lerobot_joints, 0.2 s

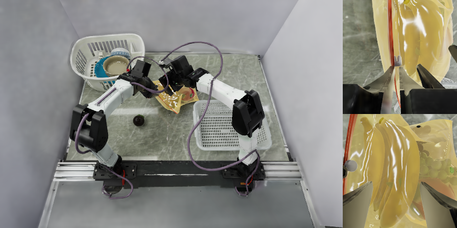R joints 40 115 97 -28 -6 -6, 397 44 142, 47 52 -71, 75 -66 1, 65. L joints -23 93 73 -37 2 -62, 360 113 141, 49 -25 -84, 49 -71 50, 8. Camera -173 44 923, 47 -1 -88, 0 -100 1
{"right_j1.pos": 39.6, "right_j2.pos": 115.2, "right_j3.pos": 97.3, "right_j4.pos": -27.9, "right_j5.pos": -5.6, "right_j6.pos": -6.4, "right_grip.pos": 74, "left_j1.pos": -23.0, "left_j2.pos": 93.4, "left_j3.pos": 73.3, "left_j4.pos": -36.5, "left_j5.pos": 1.8, "left_j6.pos": -62.2, "left_grip.pos": 10}

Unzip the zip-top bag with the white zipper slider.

{"right_j1.pos": 39.8, "right_j2.pos": 115.5, "right_j3.pos": 97.5, "right_j4.pos": -29.5, "right_j5.pos": -5.6, "right_j6.pos": -6.2, "right_grip.pos": 74, "left_j1.pos": -17.6, "left_j2.pos": 99.7, "left_j3.pos": 80.8, "left_j4.pos": -38.8, "left_j5.pos": 5.3, "left_j6.pos": -56.3, "left_grip.pos": 0}
